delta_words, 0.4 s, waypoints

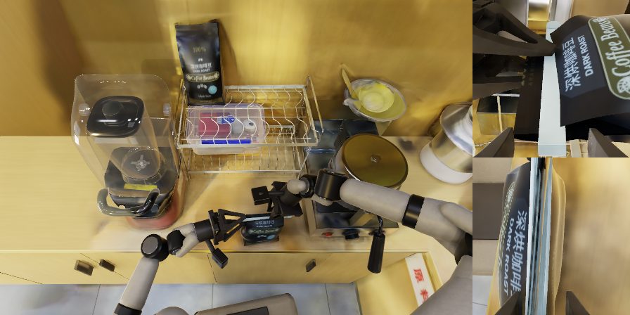R 111 774 304, -39 91 -15, -18 9 98, 23. L 20 775 283, 95 8 31, -5 99 -11, 39. Base. Camera 916, 1 84 54, 100 -1 0

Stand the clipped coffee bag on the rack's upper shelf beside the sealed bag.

R left 10 up 4 near 6 tipnear 2 tipleft 5 open 1 L left 35 up 6 near 13 tipaway 1 open 1 B500500500
